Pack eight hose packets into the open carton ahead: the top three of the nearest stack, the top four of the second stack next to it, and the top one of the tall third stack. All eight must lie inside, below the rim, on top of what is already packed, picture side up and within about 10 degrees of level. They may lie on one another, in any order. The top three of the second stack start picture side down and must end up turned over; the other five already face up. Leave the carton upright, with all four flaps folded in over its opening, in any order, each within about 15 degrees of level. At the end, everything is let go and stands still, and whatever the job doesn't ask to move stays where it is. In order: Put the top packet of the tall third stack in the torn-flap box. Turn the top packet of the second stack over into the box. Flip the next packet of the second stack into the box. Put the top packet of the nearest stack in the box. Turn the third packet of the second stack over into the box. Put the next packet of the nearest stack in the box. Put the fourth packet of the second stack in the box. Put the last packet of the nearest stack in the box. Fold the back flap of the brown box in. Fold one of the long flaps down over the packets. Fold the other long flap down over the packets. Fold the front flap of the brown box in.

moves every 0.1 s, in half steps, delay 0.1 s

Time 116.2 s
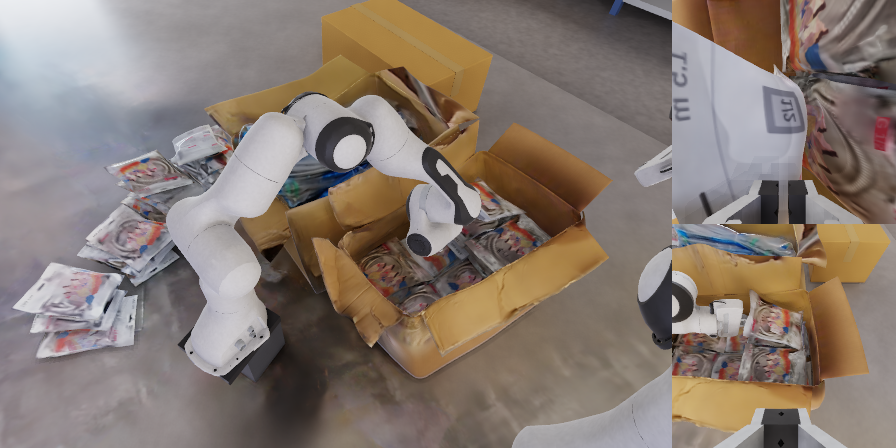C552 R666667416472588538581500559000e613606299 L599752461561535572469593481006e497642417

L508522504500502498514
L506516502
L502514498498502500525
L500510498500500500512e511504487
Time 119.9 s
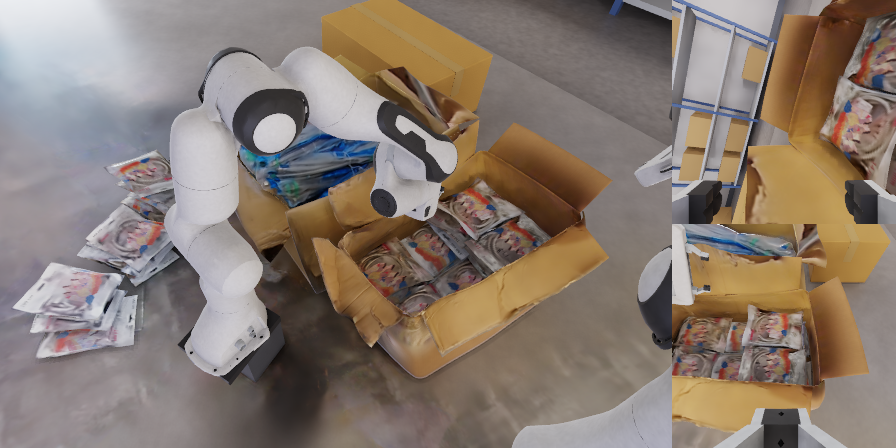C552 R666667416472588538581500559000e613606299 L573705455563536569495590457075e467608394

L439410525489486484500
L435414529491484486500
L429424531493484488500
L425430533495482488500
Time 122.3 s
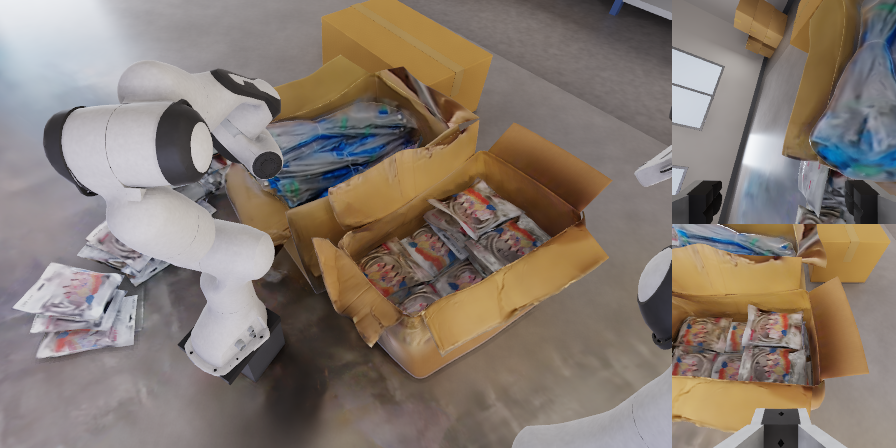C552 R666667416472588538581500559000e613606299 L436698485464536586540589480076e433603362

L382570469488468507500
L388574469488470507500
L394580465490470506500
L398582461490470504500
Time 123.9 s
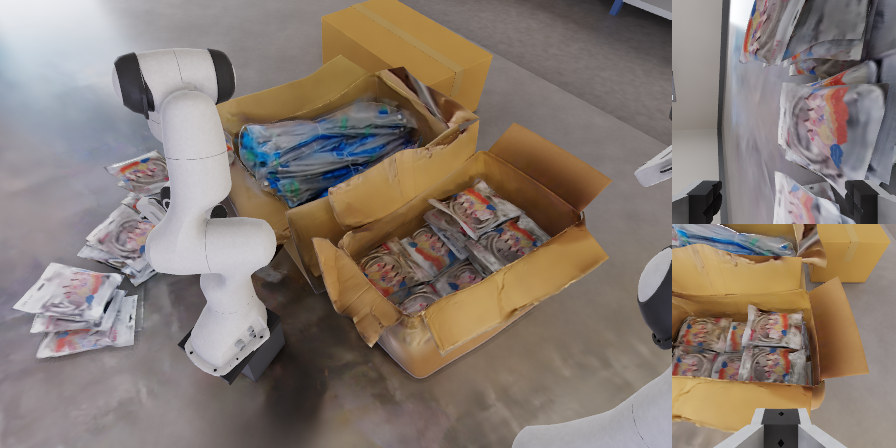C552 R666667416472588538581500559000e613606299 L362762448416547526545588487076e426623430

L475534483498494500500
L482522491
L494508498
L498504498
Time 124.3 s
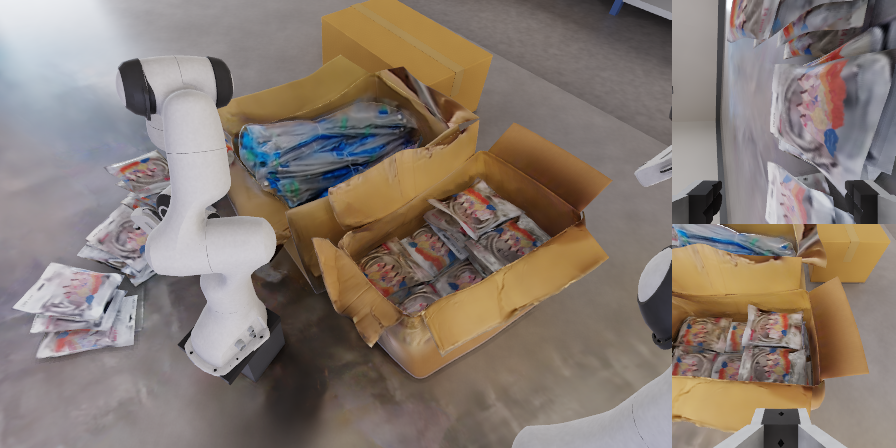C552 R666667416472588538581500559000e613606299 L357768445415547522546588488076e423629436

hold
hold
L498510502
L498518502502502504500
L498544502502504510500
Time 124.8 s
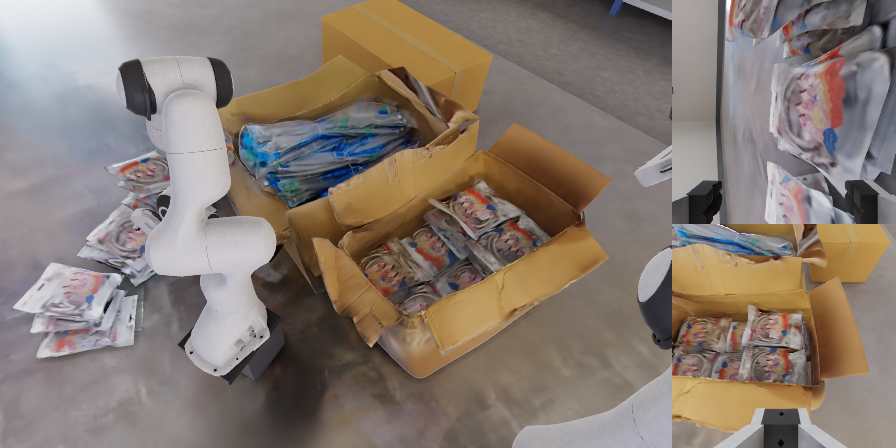C552 R666667416472588538581500559000e613606299 L357769445415547522545588488076e423631437

L500562502505506514500
L498580502505508514500
L494582506505510516500
L476560511505506512500
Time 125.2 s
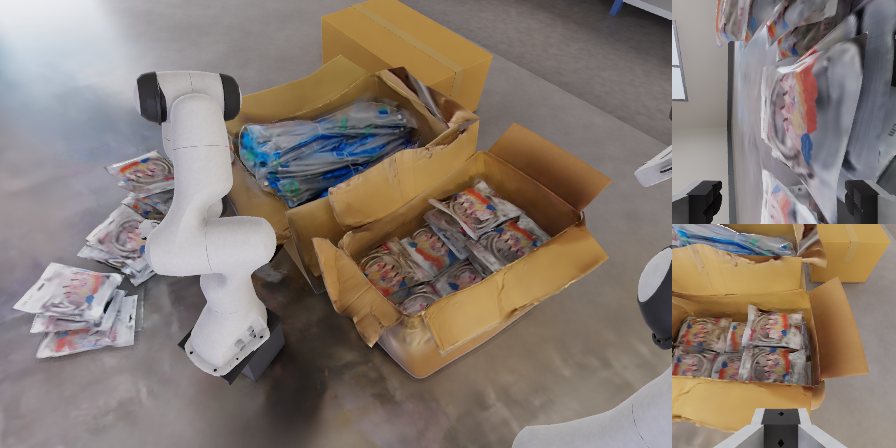C552 R666667416472588538581500559000e613606299 L357782445412539528537592488076e423646447

L467542514502502506500
L461518514
L463512514
L470512509
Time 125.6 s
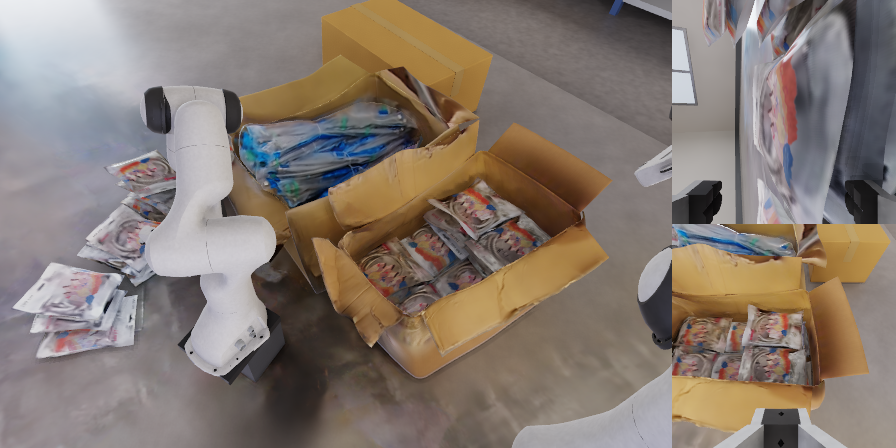C552 R666667416472588538581500559000e613606299 L351789448411535530533594489076e420657451

L476512509
L478510509
L476510509
L478510507
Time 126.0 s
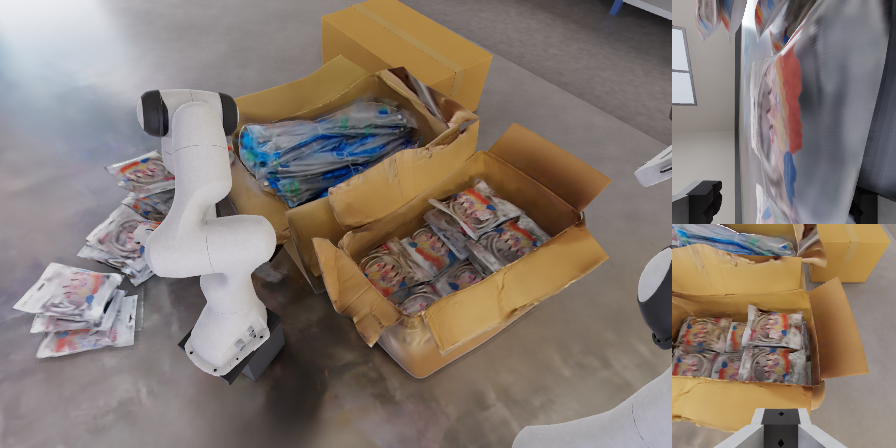C552 R666667416472588538581500559000e613606299 L346791449411535530533594489076e418659451

L480510505
L488504503
L494498502
L498488500500502500483
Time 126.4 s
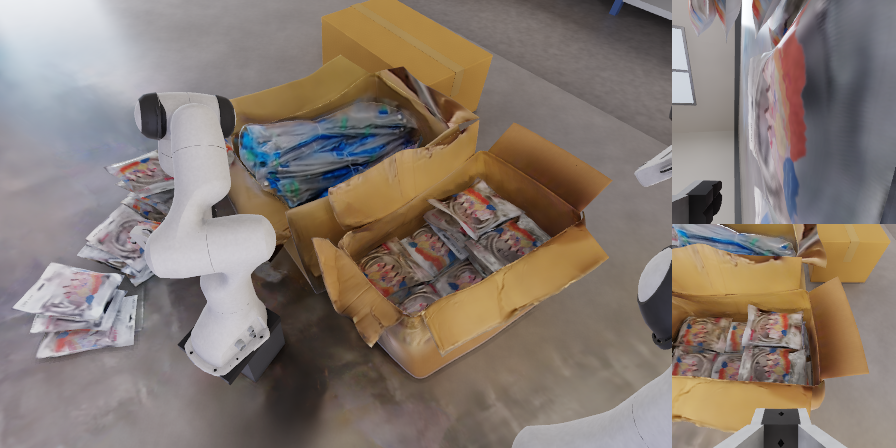C552 R666667416472588538581500559000e613606299 L343793450411535530533594489076e416660451

L500478502500502500483
L498468500500500500472
L498464502500500500490
L496468502498500500470
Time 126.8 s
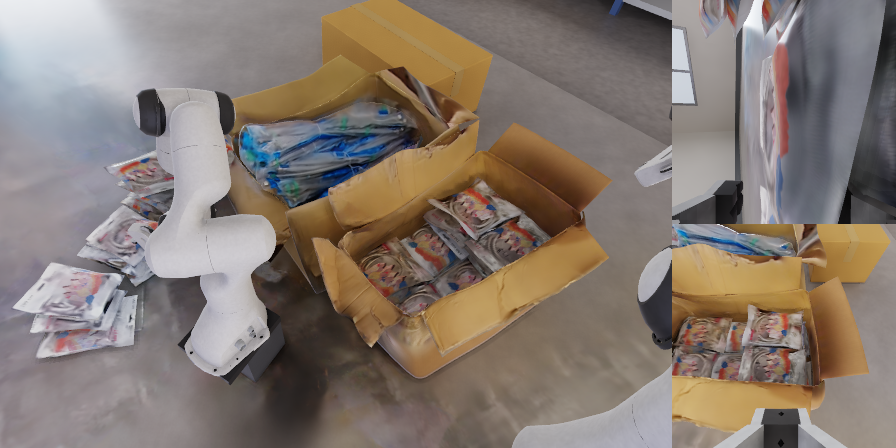C552 R666667416472588538581500559000e613606299 L342788450411534530533594489040e417657450

L496472502498502500489
L496484500500502500472
L498490500500500500490
L500496498500500500494
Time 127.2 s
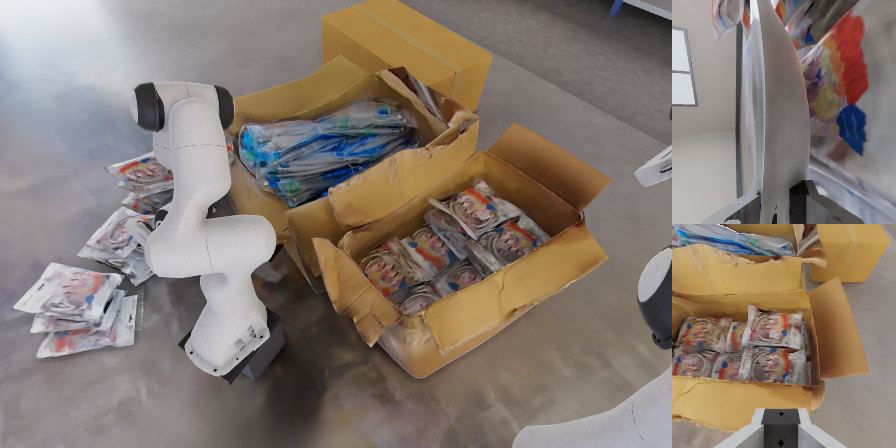C552 R666667416472588538581500559000e613606299 L342784451411535530533594489006e418652449

L498494502500500502494
L498484502500500502494
L496476502
L496458500
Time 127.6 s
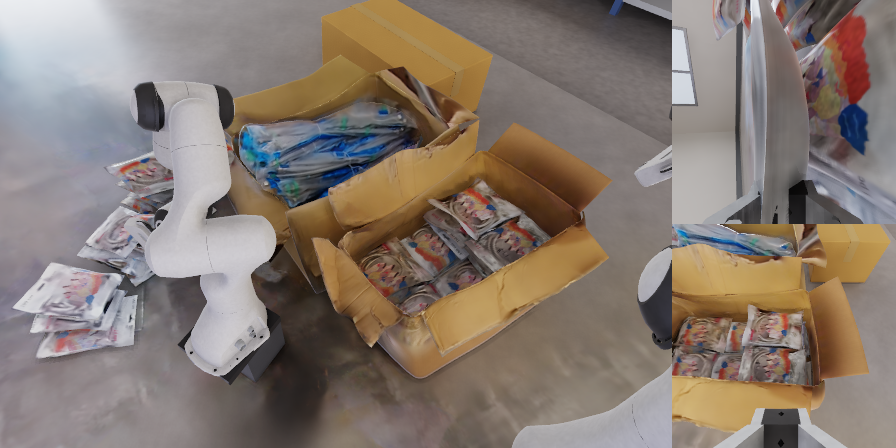C552 R666667416472588538581500559000e613606299 L342783451411535530533594489006e418651448

L494448502
L494432502
L496422502
L512412503500502496495
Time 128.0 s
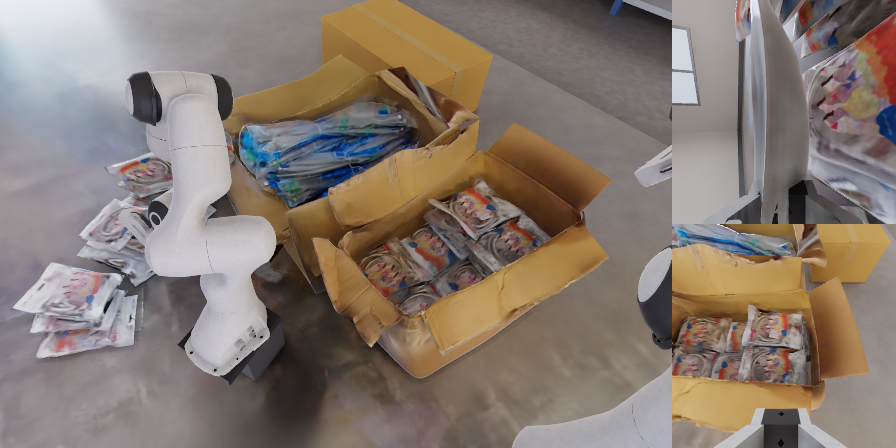C552 R666667416472588538581500559000e613606299 L341772451411534530533594489006e420641443

L526408509502502494495
L541408512502504492495
L545412514502504492495
L545424510504504490495
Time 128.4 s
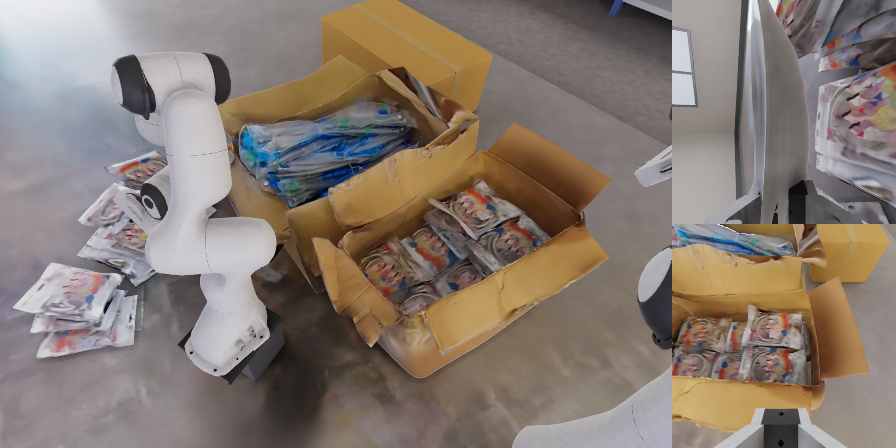C552 R666667416472588538581500559000e613606299 L347754453413538532537592490006e424623429

L541432510504504492495
L530452507502504494495
L522468505502504496495
L508486502
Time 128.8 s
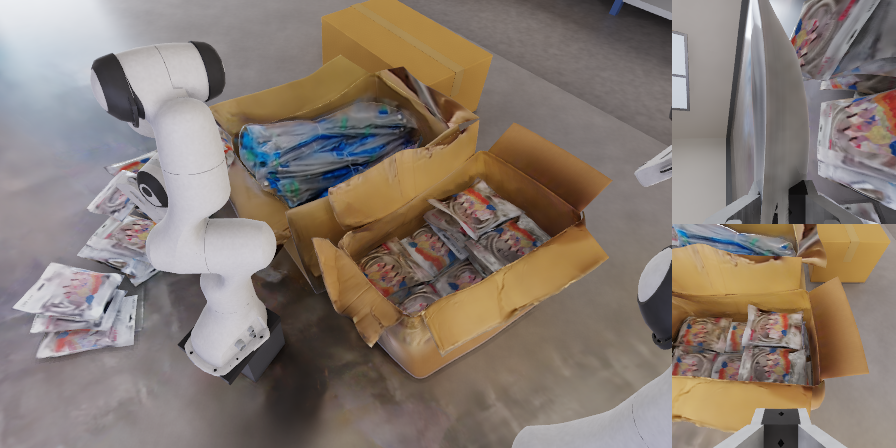C552 R666667416472588538581500559000e613606299 L355741455417543535543590491006e427611413

L500496502
hold
hold
hold
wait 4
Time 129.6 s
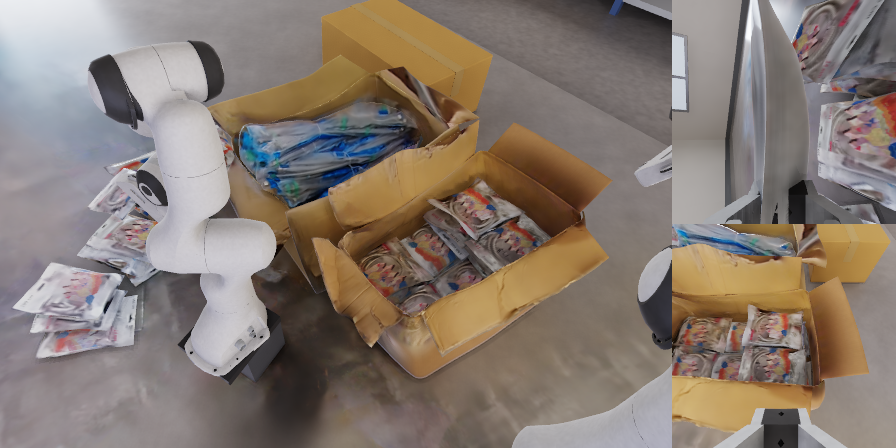C552 R666667416472588538581500559000e613606299 L355741456417543536543590491006e427610411

L510492504500502498495
L520488507502504496495
L543470518504508494495
L557460525504512494495
L578446534506516494495
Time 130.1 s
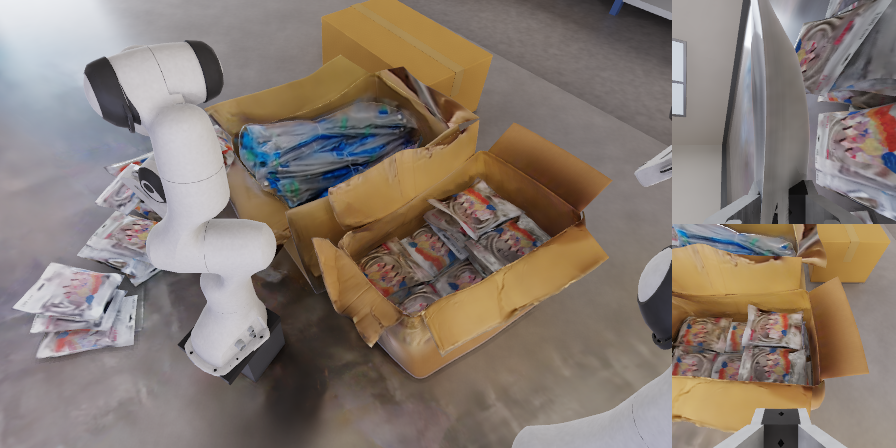C552 R666667416472588538581500559000e613606299 L363736460421545542545589490006e428607402

L586442536508518494495
L600436541508522494495
L608434543508524494495
L616432545510526494495
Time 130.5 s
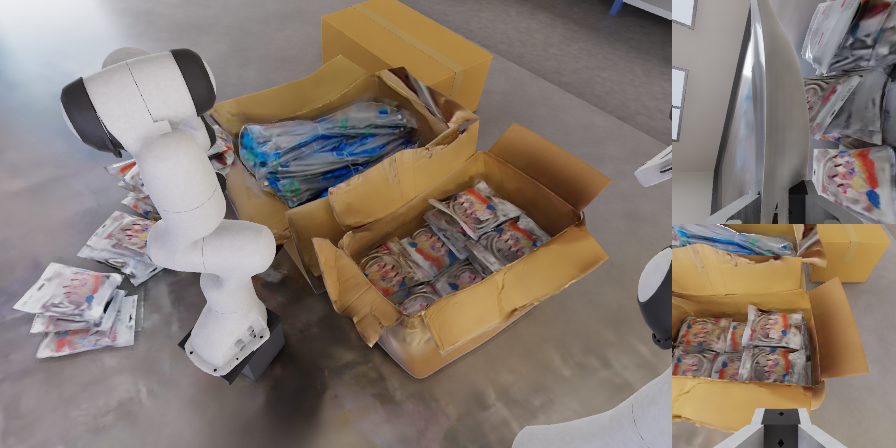C552 R666667416472588538581500559000e613606299 L380725468430546555548587488006e429602385

L622430544510528496495
L628430544510530498495
L632428544512530497495
L636432540512532497495
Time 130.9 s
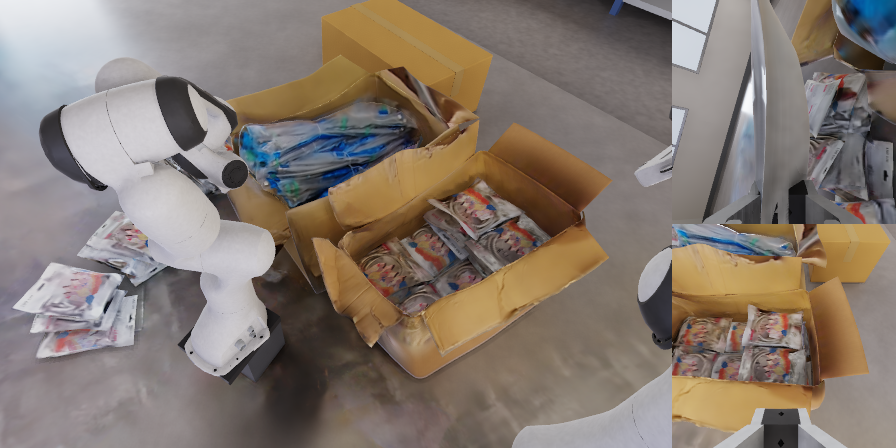C552 R666667416472588538581500559000e613606299 L406711478445543572547587485006e429602368

L638434536510532500495
L644434529510534502495
L648434529512534501495
L647440521510534502495
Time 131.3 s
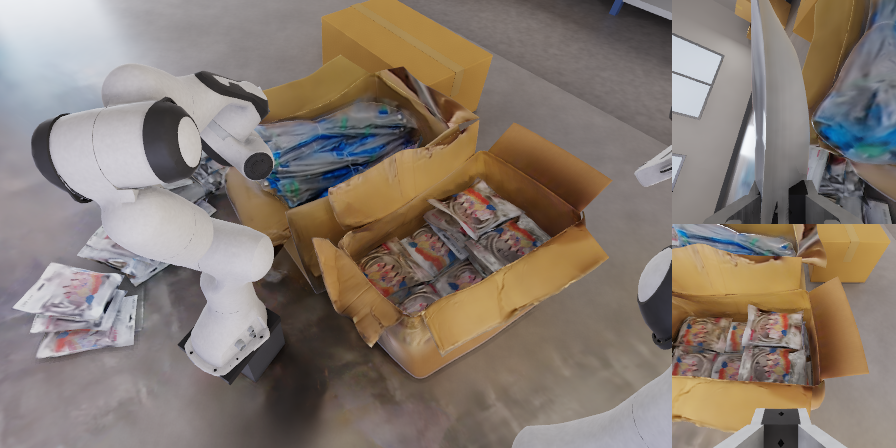C552 R666667416472588538581500559000e613606299 L436697485466536587543588481006e429603360

L647444517510534504495
L649444509508534504495
L648446505508532504495
L648452499506532504495
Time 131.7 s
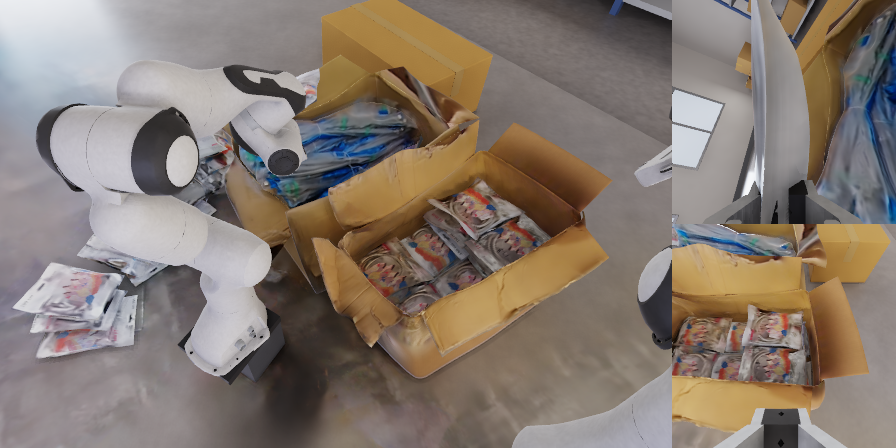C552 R666667416472588538581500559000e613606299 L468685488489529595536590477006e429603360

L648456495508532506495
L645460485508532506495
L643462479506532506495
L641466473506530506495
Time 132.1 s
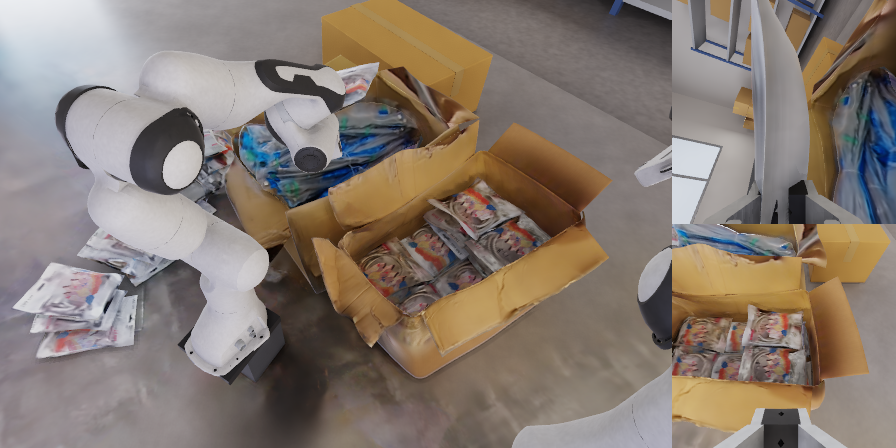C552 R666667416472588538581500559000e613606299 L499676485512523597526593475006e432602365

L639470472506530508495
L635480466506528508495
L632486460504528508495
L628494456504528508495
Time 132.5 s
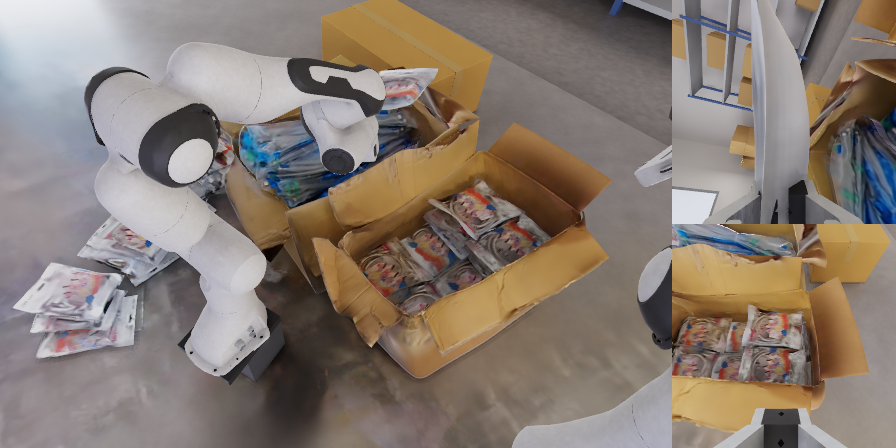C552 R666667416472588538581500559000e613606299 L528671478532520593516595474006e438601371

L626500454504528508495
L622518454504526510495
L618528453504524510495
L614542451506522510495
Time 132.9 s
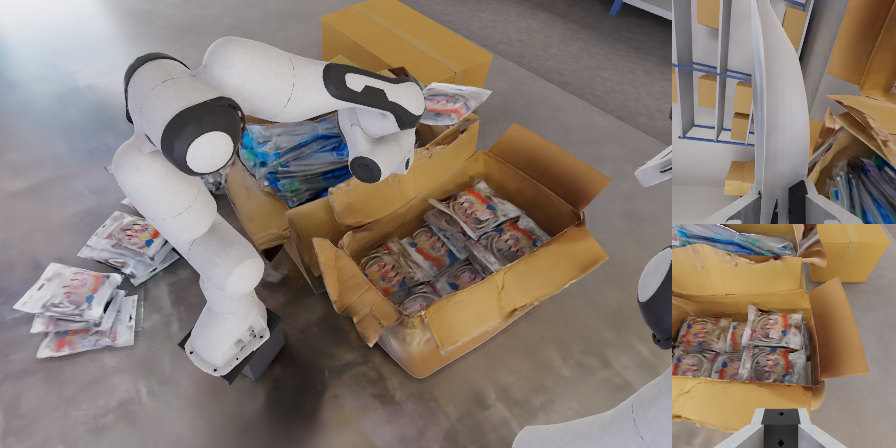C552 R666667416472588538581500559000e613606299 L554674468548520585504597475006e448602378

L608548451506522510495
L602562453504520510495
L600570453502520510495
L596578454502520510495
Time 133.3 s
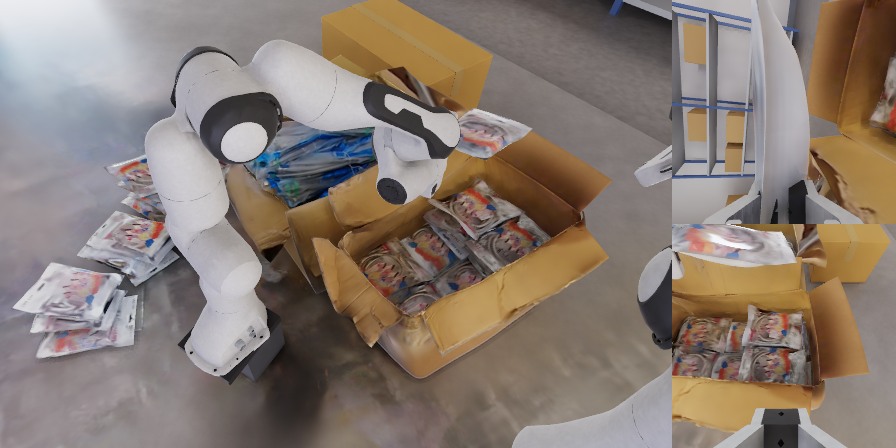C552 R666667416472588538581500559000e613606299 L576686457560522577493597478006e461605388

L592584454502520510495
L584586460502516510495
L582590460502516510495
L578592462502514508495
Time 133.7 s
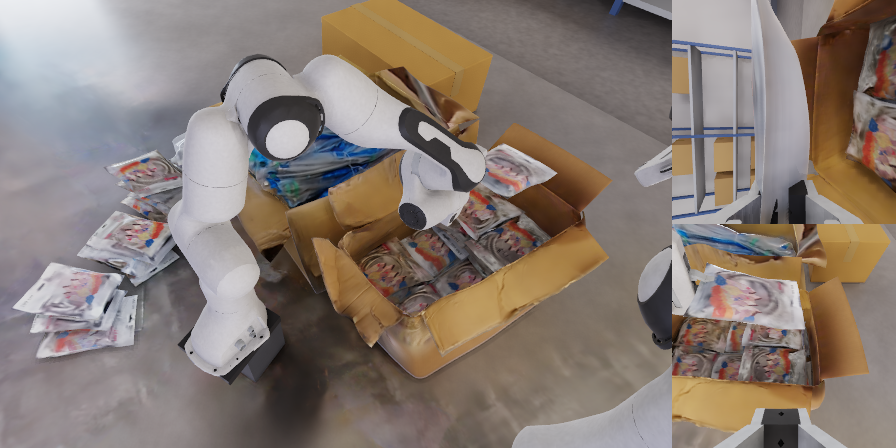C552 R666667416472588538581500559000e613606299 L595705447568526569482596481006e477614397

L572594465500512506495
L565594471500510506495
L561592471500510506495
L551586480502508504495
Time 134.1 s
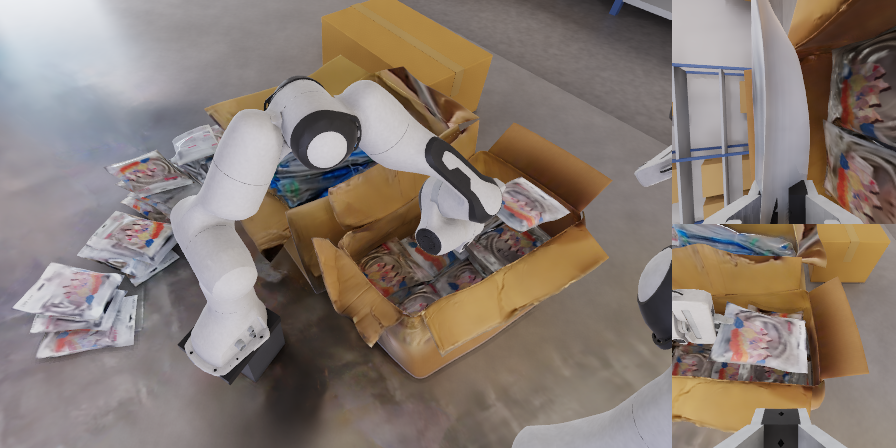C552 R666667416472588538581500559000e613606299 L609726439572530563475595483006e492627404

L545584484502506502495
L534580494
L528576501
L520556503
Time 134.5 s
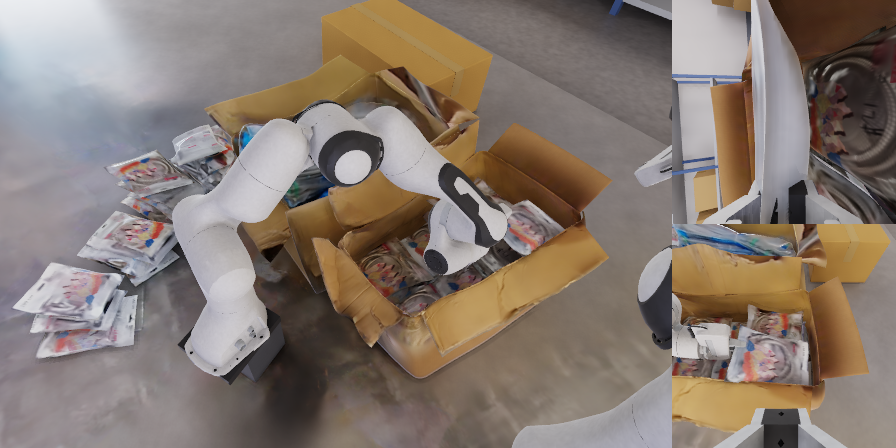C552 R666667416472588538581500559000e613606299 L616745436574531560473595484006e503641407

L516540501
L510518500500500500514
L506510502
L502504502500500500525
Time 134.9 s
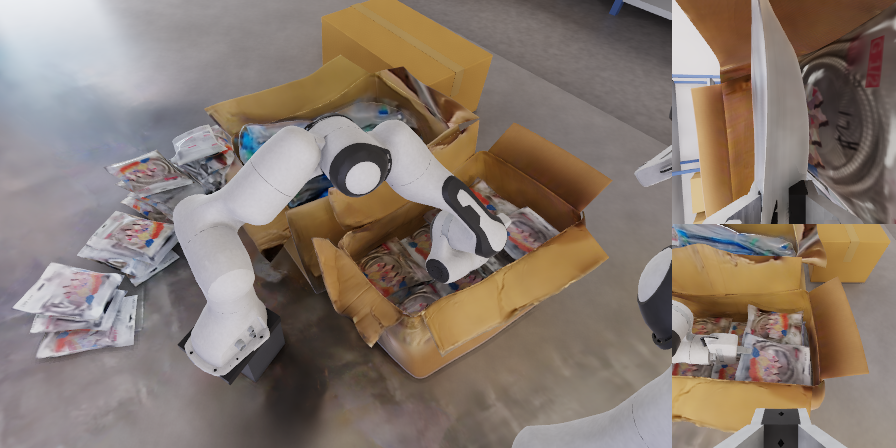C552 R666667416472588538581500559000e613606299 L619753436574531560473595484013e507649408

L502502500498500500512e505500488
L502504500498500500532e507500486
L502506498500500500524
L500510498500500500534
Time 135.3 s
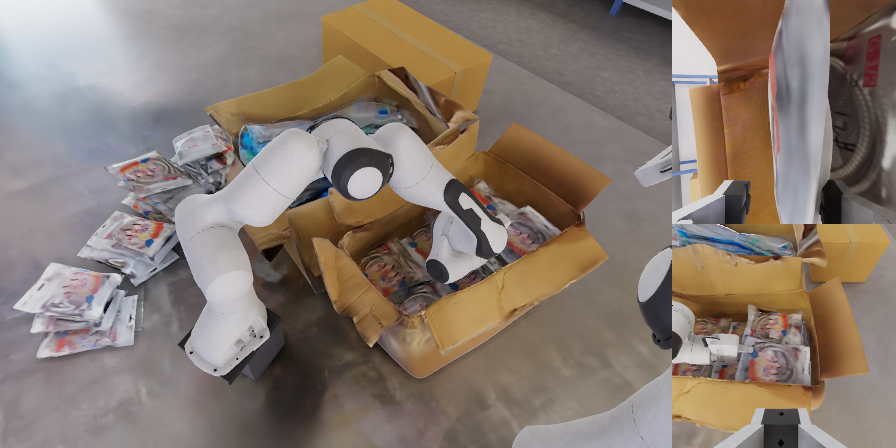C552 R666667416472588538581500559000e613606299 L619754436574531560473595484048e508649407

L496514502500500500518
L498512500500500500516
L500508500
hold
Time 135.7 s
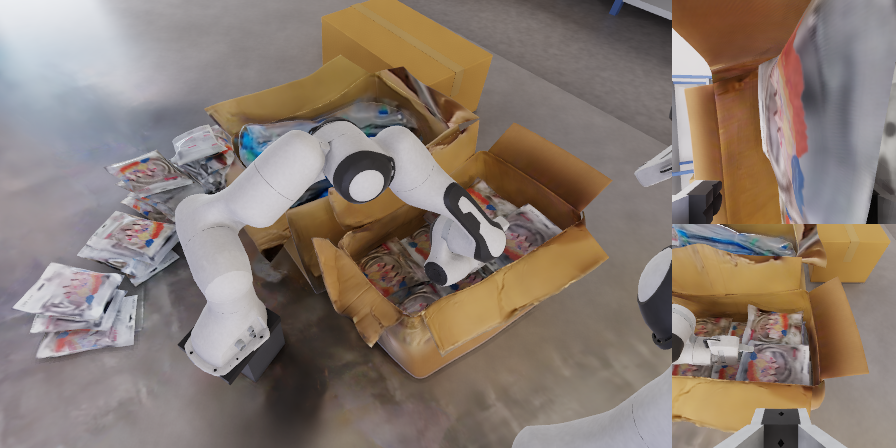C552 R666667416472588538581500559000e613606299 L618756436574531560473595485076e508650406

hold
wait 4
L492500494
L485500487
L469498475
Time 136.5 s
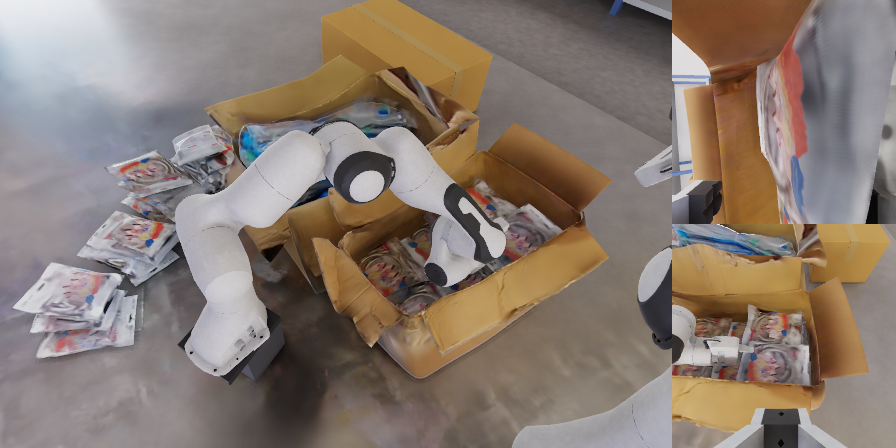C552 R666667416472588538581500559000e613606299 L618757436574531560473595484076e508650406

L461498470
L459478470
L465458474
L461434488494498498500
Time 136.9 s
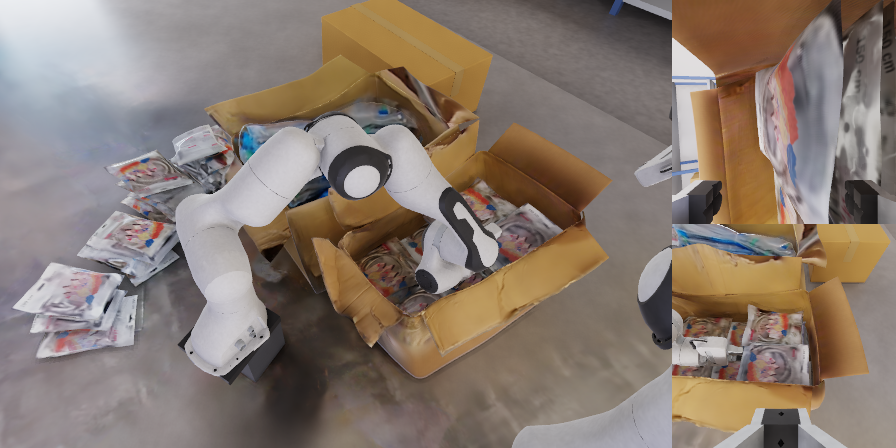C552 R666667416472588538581500559000e613606299 L611754430574531560473595485076e505644404

L454428500490498498500e455424480
L443420517486498497500e441420485
L439412523486496495500
L433404529484494493500
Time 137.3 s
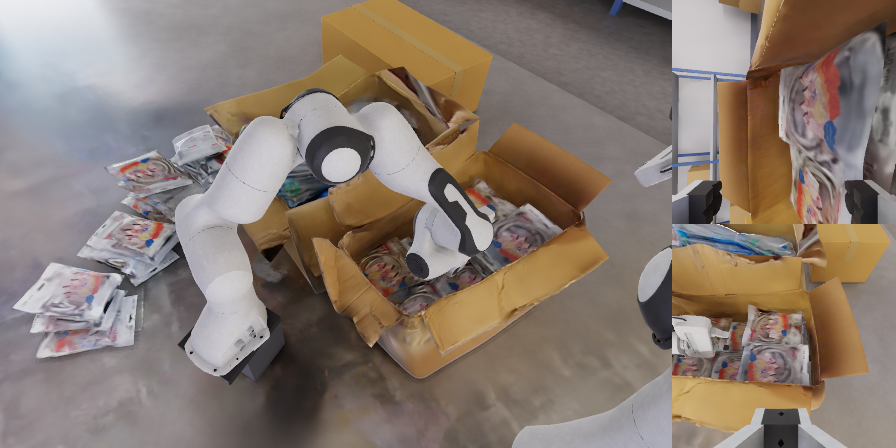C552 R666667416472588538581500559000e613606299 L603738431574533559477594477076e495629401

L430402535482494491500
L424398540482494491500
L420396542484492491500
L414396544484488491500
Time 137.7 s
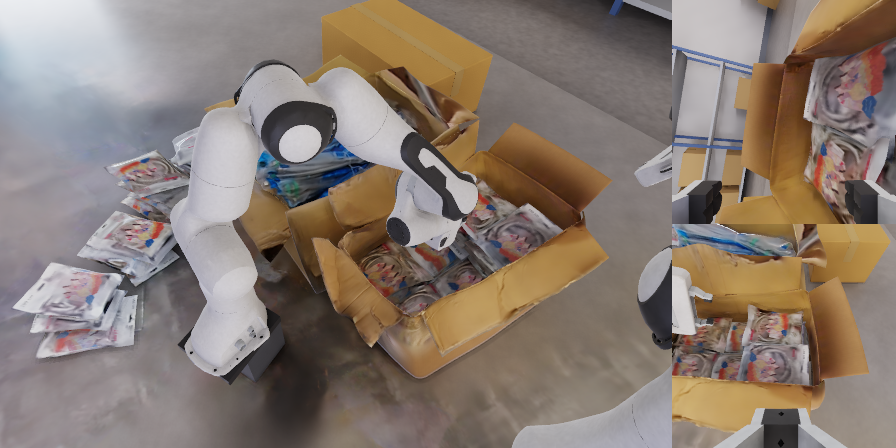C552 R666667416472588538581500559000e613606299 L588717439573535559485592464076e478614396

L412398546483486489500
L406404548486484491500
L404408548488482491500
L398414549490480490500
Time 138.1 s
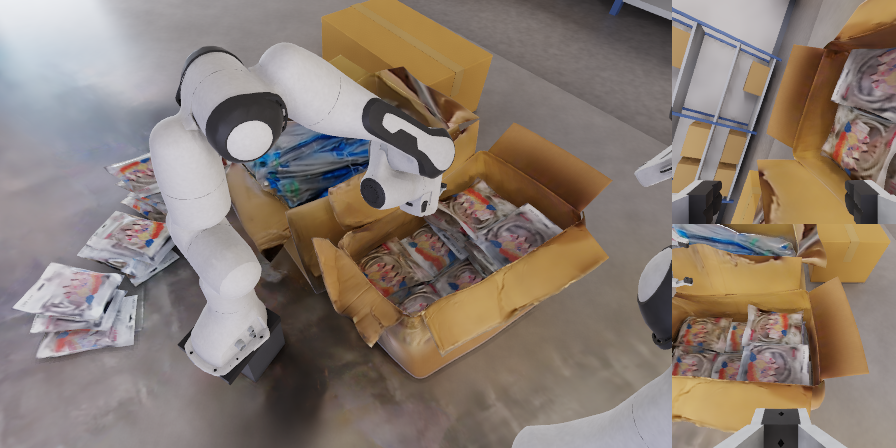C552 R666667416472588538581500559000e613606299 L570695449569536563497588453076e459604387

L396420549492478492500
L390436549494476492500
L388444549494474494500
L382464549496472496500
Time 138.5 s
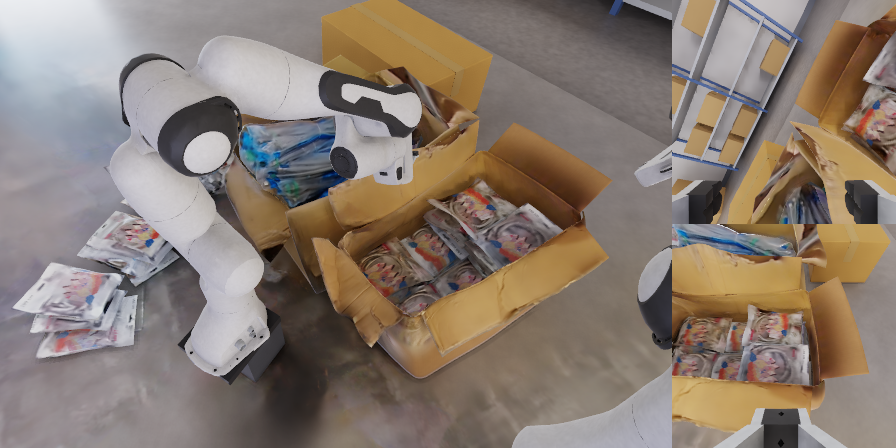C552 R666667416472588538581500559000e613606299 L545677462559535573514585449076e442601374

L378474550498470498500
L376490546500468498500
L374500544500468500500
L372512542502466502500
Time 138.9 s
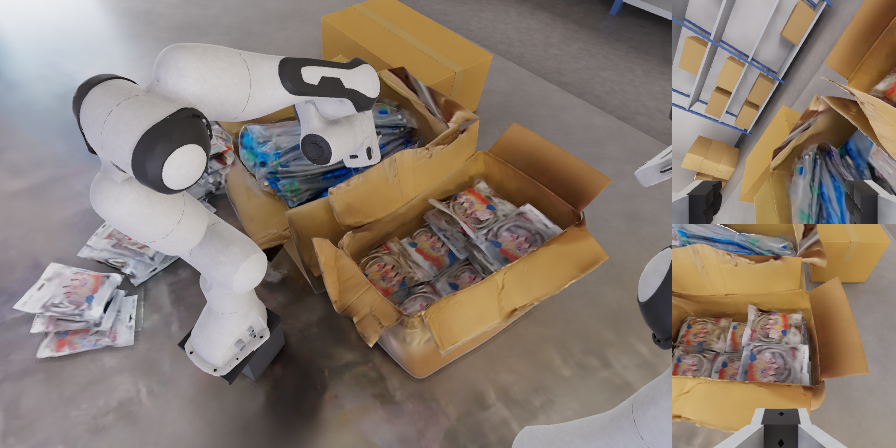C552 R666667416472588538581500559000e613606299 L523674471544534583525584452076e434602366

L368518540500464504500
L367528534500464506500
L367530530500464506500
L365536524500462508500
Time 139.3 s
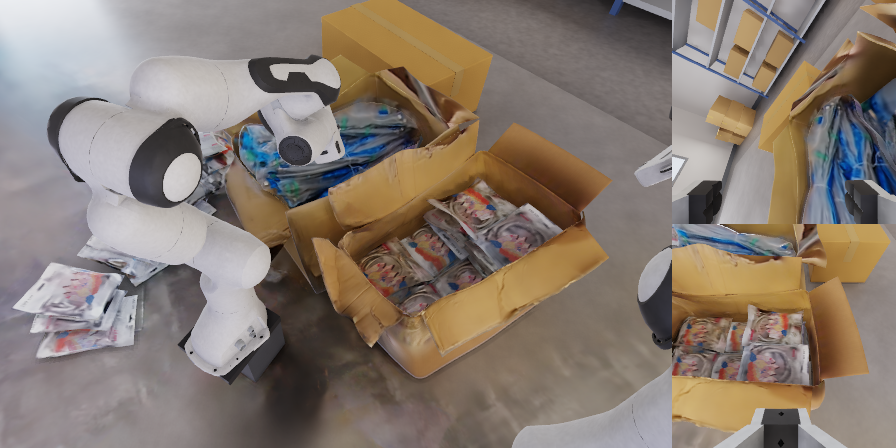C552 R666667416472588538581500559000e613606299 L495678480520535592534585460076e431603358

L367540518498462508500
L364544512496462508500
L364546510496462510500
L364550502494460510500
